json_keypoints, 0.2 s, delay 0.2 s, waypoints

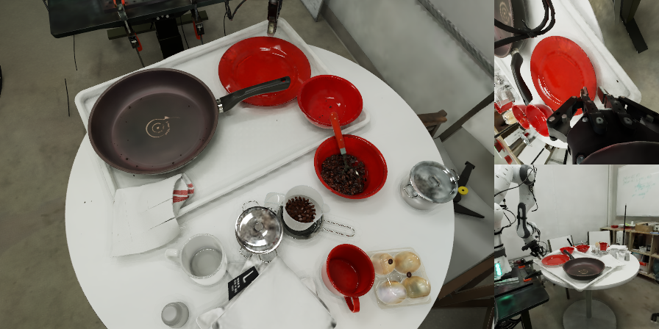R 326 278 53, 39 -23 -89, -77 46 -45, 30. Camera 1028 -34 688, -43 15 -89, 31 95 1
{"arm": {"points": [279.9, 305.4, 160.0, 345.2, 266.3, 64.0, 307.2, 288.8, 41.7]}}

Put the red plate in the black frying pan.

{"arm": {"points": [277.3, 310.3, 124.0, 352.9, 264.7, 39.8, 322.3, 282.9, 14.0]}}
